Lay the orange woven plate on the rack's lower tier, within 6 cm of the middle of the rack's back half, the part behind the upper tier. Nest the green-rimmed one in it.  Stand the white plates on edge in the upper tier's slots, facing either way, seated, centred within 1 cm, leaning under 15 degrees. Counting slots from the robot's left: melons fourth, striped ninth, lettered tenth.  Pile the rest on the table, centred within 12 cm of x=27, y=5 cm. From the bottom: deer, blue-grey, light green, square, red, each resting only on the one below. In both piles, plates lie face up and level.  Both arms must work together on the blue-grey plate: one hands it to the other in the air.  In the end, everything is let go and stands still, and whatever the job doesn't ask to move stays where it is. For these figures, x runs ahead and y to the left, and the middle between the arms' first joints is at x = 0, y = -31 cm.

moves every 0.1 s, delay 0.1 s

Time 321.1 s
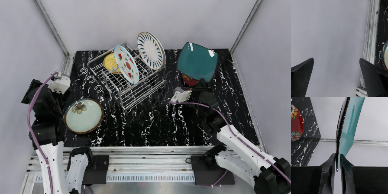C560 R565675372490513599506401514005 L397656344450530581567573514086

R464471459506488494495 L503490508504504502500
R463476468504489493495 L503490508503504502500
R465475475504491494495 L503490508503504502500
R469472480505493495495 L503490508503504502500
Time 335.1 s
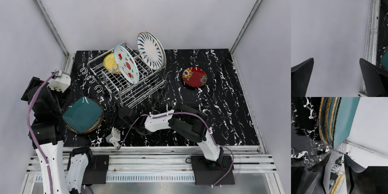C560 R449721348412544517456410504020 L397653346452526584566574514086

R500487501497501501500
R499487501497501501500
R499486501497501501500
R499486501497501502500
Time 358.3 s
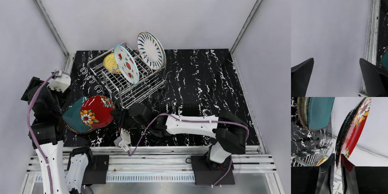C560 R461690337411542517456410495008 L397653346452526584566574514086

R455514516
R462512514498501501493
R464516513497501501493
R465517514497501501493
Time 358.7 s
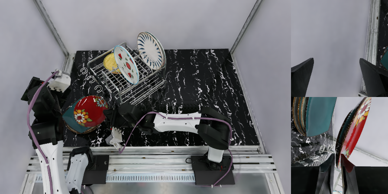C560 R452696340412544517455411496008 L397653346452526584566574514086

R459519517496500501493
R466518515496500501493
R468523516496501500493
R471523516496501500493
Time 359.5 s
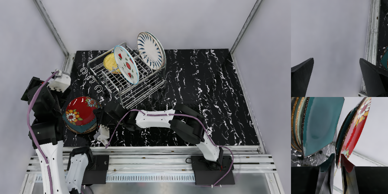C560 R435709348413546515453412499008 L397653346452526584566574514086

R483513508497501500493
R485512507497501500493
R487513507497501500493
R488514506497501499493
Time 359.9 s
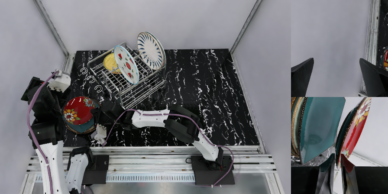C560 R432711349412546515454411499008 L397653346452526584566574514086

R489515506497501499493
R489514506497502499493
R491513506497502499493
R492511505497502499493
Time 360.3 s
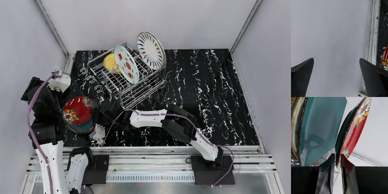C560 R430713350412546515454411499008 L397653346452526584566574514086

R494509504497501499493
R495508504497501499493
R495508504497501499493
R496509504497501499493
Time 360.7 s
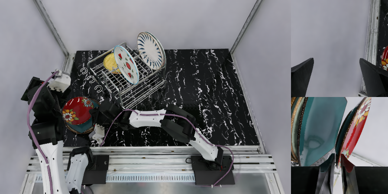C560 R429713350412546515454411499008 L397653346452526584566574514086

R496509504497501499493
R496509503497501499493
R496509503497501499493
R495509503497501499493
R495509503497501499493
R495509503497501499493
R495509503497501499493
R495509503497502499493
R497509502497501498493
R500508502498501498493
R501505501
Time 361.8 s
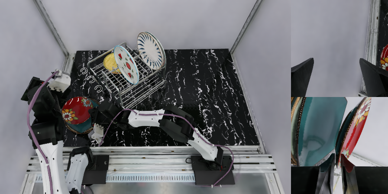C560 R428714351412546515454411501008 L397653346452526584566574514086

R500503501
R500503501
R500503501
R500503501
R500503501
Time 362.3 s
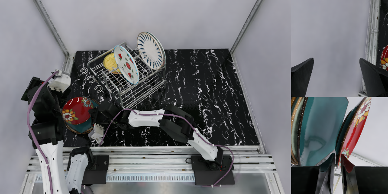C560 R428714351412546515454411501008 L397653346452526584566574514086

R500503501
R501502501
hold
hold
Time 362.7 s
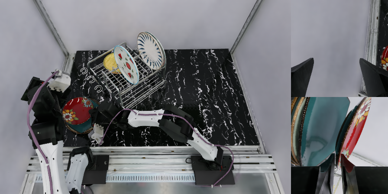C560 R428715351413547514453412502008 L397653346452526584566574514086

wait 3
R501506501500500499493
R501512502500500498493
R502520503499501497493
R502528504499501495493
R502530503499500495493
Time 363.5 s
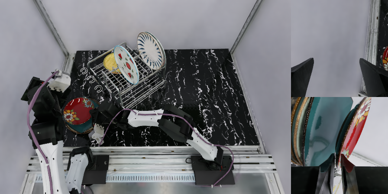C560 R429719352414549514451413503008 L397653346452526584566574514086

R502527503499500496493
R501521502500500497493
R500516501501500497493
R499509500
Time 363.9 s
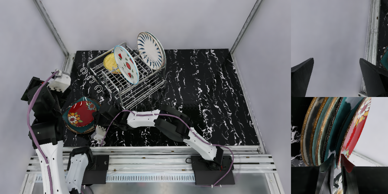C560 R430728352417554514447416505008 L397653346452526584566574514086

R499508500
R499510500501499498493
R500512500
R500513499
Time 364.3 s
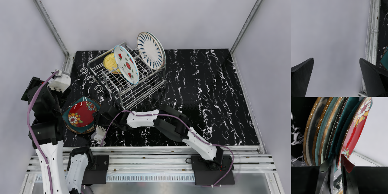C560 R429728353417553514447415505008 L397653346452526584566574514086

R501515499501499497493
R502518499500499496493
R502519498500499496493
R503519498500499496493
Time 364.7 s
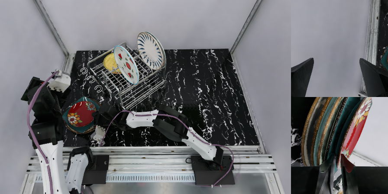C560 R428728353416553514447415505008 L397653346452526584566574514086

R504519498500499496493
R504519498500499496493
R505519497500499496493
R505519497500499495493
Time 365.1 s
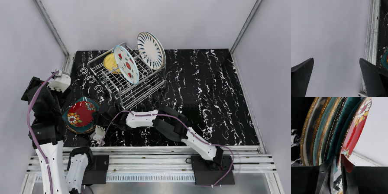C560 R428728353416552514448415504008 L397653346452526584566574514086

R505519497500499495493
R505519497500499495493
R505519497500499495493
R505519497500499495493
R505519497500499495493
R505518497500499495493
R505518497500499495493
R506518497499500495493
R506518497499500495493
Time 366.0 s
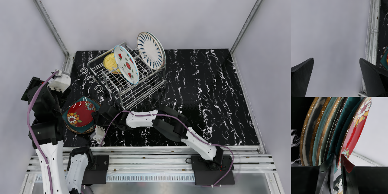C560 R428728353416552514448415503008 L397653346452526584566574514086

R506518497499500495493
R506518497499500495493
R506518497498500495493
R506518497498500495493
R506518497498500495493
R506518497498500495493
R506518497498500495493
R506518497498500495493
R506517497498500495493
R506517497498500495493
R507517497498500495493
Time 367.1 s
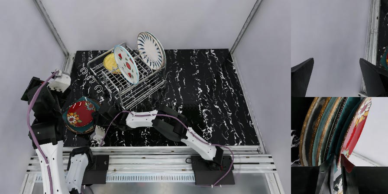C560 R428729353415551515449414503008 L397653346452526584566574514086

R507517497498500495493
R505512497499500496514
R504508498499500497513
R502504499500500498512
R504504499500500497500
R509502498500500497500
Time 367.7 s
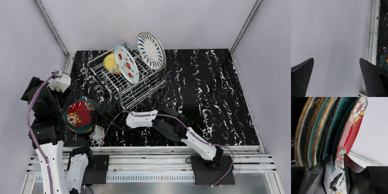C560 R427727353414549515450413502019 L397653346452526584566574514086

R514499497499500497500
R521495495499500497500
R528490494499500496500
R530480494498500495500
R527470495498500496500
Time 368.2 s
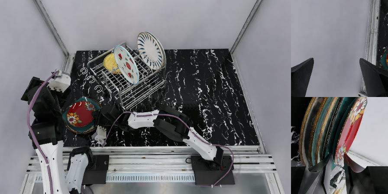C560 R431726352414550515450413501019 L397653346452526584566574514086

R520458496498500497500
R514446497
R508449497
R505456497
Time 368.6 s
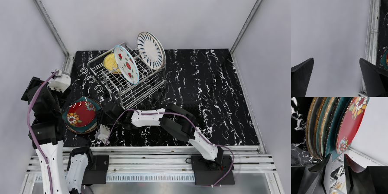C560 R436721352417554515445416503019 L397653346452526584566574514086

R502464498501500503500
R501470499501500503500
R501469499501500504500
R500468500501500504500
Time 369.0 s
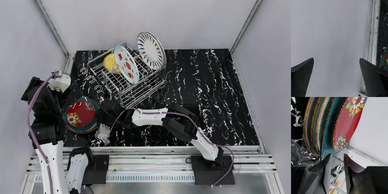C560 R436720352418556514444417504019 L397653346452526584566574514086

R500467500501500505500
R500467500501500505500
R499467500502500505500
R499467500502500505500
R499467500501500505500
R499467500502500505500
R499467500502500505500
R499467500502500505500
R499467500501500505500
R499467500501500505500
R499468500501500505500
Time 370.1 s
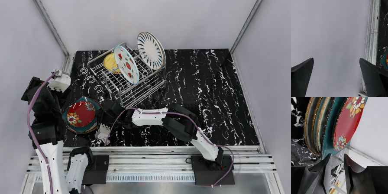C560 R437720352418556514444417504019 L397653346452526584566574514086

R499469500501500505500
R499471500501500504500
R499471500501500504500
R499471500501500504500
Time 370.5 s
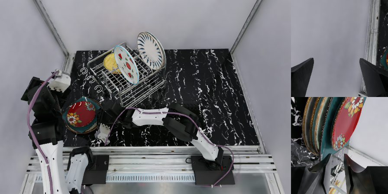C560 R436719352418556514444417504019 L397653346452526584566574514086

R499471500501500504500
R499472500501500505500
R499473500501500505500
R499479500501500504500
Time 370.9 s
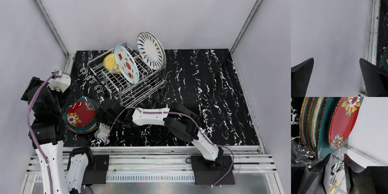C560 R436717352418555514445417503019 L397653346452526584566574514086

R499484500501500503500
R499485500
R499485500
R511477498498503504540
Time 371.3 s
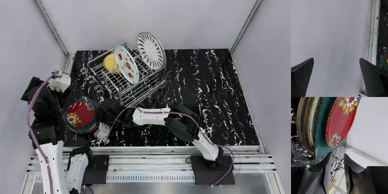C560 R436716352417554515445416503019 L397653346452526584566574514086

R522468497496506505540
R538458495492510506540
R549453495489514507530
R557454495487517508525
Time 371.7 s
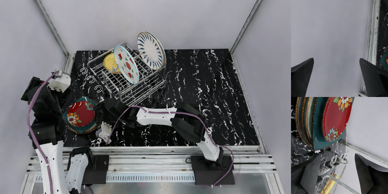C560 R444706350416551517450414509073 L397653346452526584566574514086

R561460495485519507513
R564468494483520505500
R564472494482520505500
R566475494482520505500
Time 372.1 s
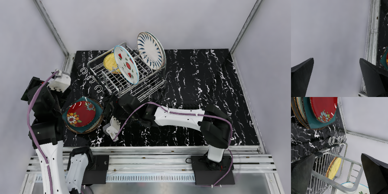C560 R459691348414546523459412523086 L397653346452526584566574514086

R567478494482521504500
R567480493481521504500
R567482493481520504500
R566487492481520503500
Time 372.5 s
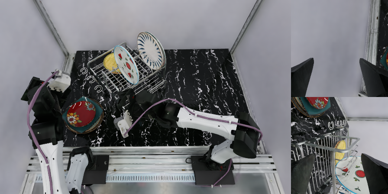C560 R479674345415541533475413542086 L397653346452526584566574514086

R565491492481519502500
R550501494484516500500
R535511496486512498500
R522519499489509496500
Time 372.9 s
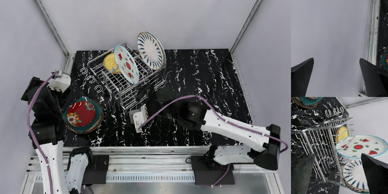C560 R495664343417538540488416553086 L397653346452526584566574514086

R515522500490507496500
R514517501492506497500
R514511501494506499500
R513508500495506499500
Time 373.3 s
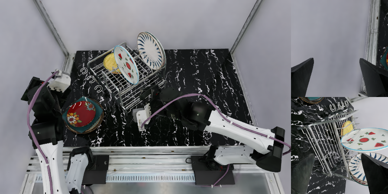C560 R499666343419542541488420559086 L397653346452526584566574514086

R512508500495505499500
R509510501495505498500
R506511501496504498500
R504510502496503499500
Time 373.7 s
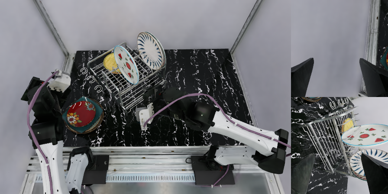C560 R501666342420543542489421560086 L397653346452526584566574514086

R503509502497503499500
R502508502497503499500
R502508501497502499500
R502508501498502499500
R502507501498502500500
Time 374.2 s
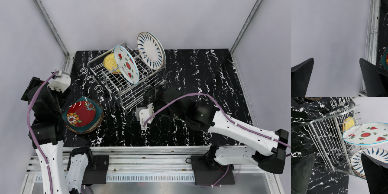C560 R501666343421544542489421561086 L397653346452526584566574514086

R502507501498502500500
R501507501498502500500
R501508502498502499500
R501509502498502499500
R501509502498502499500
R501508502498502499500
R501509502498502499500
R501508502498502499500
R501508502498502499500
R501508502498502499500
R501509502498502499500
R501509502498502499500
R501508502498502499500
R501508502498502499500
R501508502498502499500
R501508502498502499500
R501508502498502499500
R501508502498502499500
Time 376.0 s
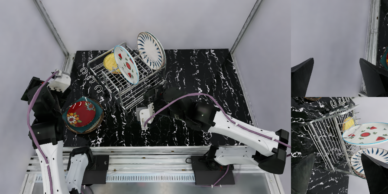C560 R502666342421543543490421561086 L397653346452526584566574514086

R501508501
R500507501
R499506501
R499505500
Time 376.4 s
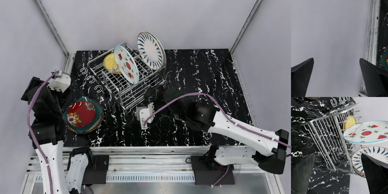C560 R502667343421544543491422562086 L397653346452526584566574514086

R499505500
R499505500
R499505500
R499505500
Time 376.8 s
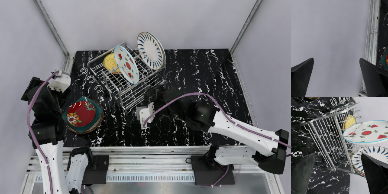C560 R502667343421544544491422562086 L397653346452526584566574514086

R499505500
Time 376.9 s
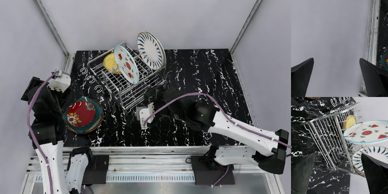C560 R502667343421544544491422562086 L397653346452526584566574514086

done
